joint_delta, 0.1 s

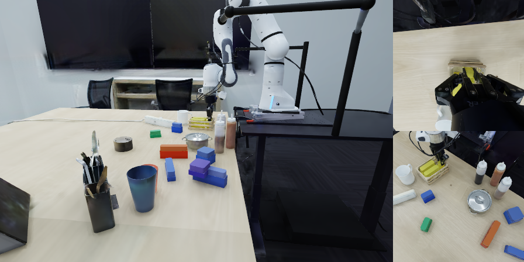R joints -4 30 -4 -154 -23 184 18, 362 -18 60, -2 0 -100, 6 100 0, 26. Camera 282 1336 430, 12 -94 -31, -99 -12 0

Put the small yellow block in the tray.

R515511487499498527511513
